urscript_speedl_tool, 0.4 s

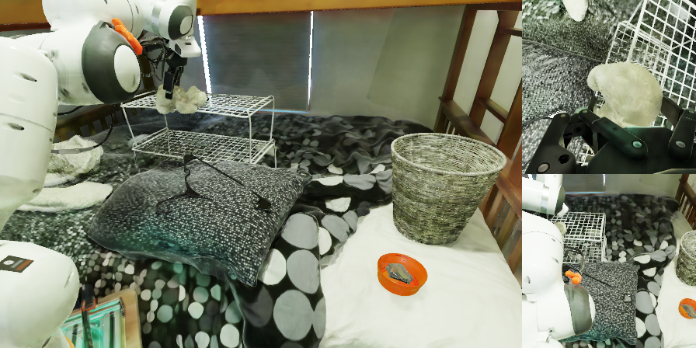R -318 235 1025, -33 91 26, 8 -24 97, 88. Camera 621, -2 49 87, 100 4 0

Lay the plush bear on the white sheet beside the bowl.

speedl(in_tool([-0.001, 0.000, 0.000, -0.02, 0.00, 0.00]), a=5)
rq_move(14)
